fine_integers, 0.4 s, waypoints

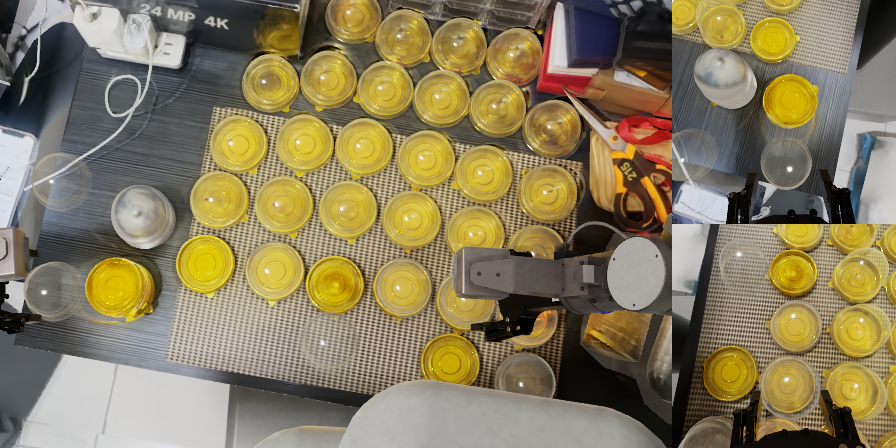R 241 -87 47, 0 50 -87, 100 0 0, 60. L 219 419 62, 8 -49 -87, -99 -17 0, 64. Camera 93 69 1116, 20 1 -98, 6 -100 0
24131,-8742,4700,-19317,-19244,-5116,5996,21890,41863,6155,21030,-17669,5601,6388

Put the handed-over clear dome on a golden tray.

24119,-8715,4256,-19294,-19258,-5145,5832,22034,41798,5337,21053,-17656,5619,7020
